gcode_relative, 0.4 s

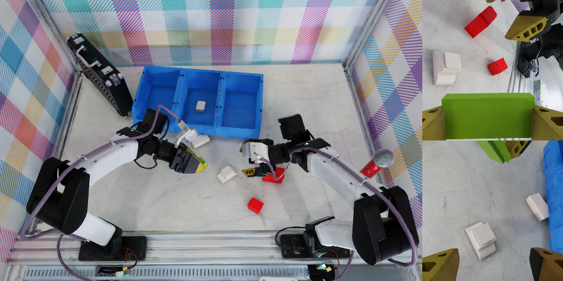R 231 -101 133, 12 80 -58, 96 6 28, 59. L 218 40 141, -17 -87 -47, -67 -25 70, 62. Camera -165 -12 950, 50 1 -87, -1 -100 -2

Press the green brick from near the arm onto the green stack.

T1 G91 G1 X-0.8 Y-10.1 Z18.3 A15.4 B1.1 C-4.6 S59.3
T2 G91 G1 X15.2 Y-34.4 Z19.7 A-9.8 B10.4 C6.2 S21.6
